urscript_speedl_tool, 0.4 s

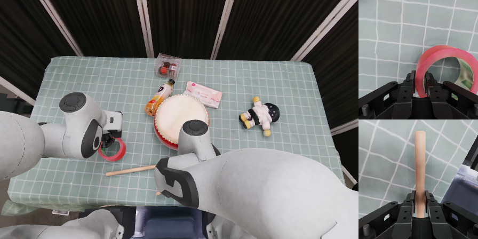R 39 801 65, -3 94 -33, 38 -30 -88, 14. L -277 791 232, 0 100 0, 6 0 -100, 14. Camera 848, 1 93 37, 100 -1 0

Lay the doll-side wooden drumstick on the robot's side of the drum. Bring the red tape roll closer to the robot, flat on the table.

speedl(in_tool([-0.006, -0.009, 0.029, 0.00, 0.00, 0.00]), a=5) # right
rq_move(255) # right
speedl(in_tool([0.005, 0.008, 0.027, 0.00, 0.00, 0.00]), a=5) # left
rq_move(255) # left
